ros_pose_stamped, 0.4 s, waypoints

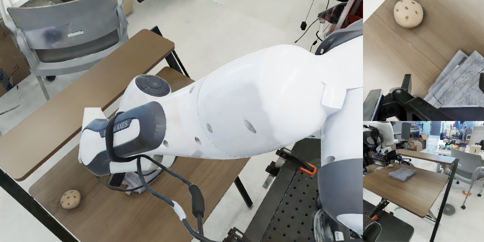R 707 193 73, 29 28 -92, 68 -73 -1, 89. Camera 330 372 812, 35 -46 -81, -79 -61 0
pose: {position: {x: 0.7067, y: 0.1925, z: 0.0726}, orientation: {x: -0.911, y: -0.357, z: -0.190, w: 0.080}}
gripper: {position: 0.0892}

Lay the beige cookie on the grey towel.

pose: {position: {x: 0.7431, y: 0.3028, z: 0.0716}, orientation: {x: -0.903, y: -0.404, z: -0.133, w: 0.057}}
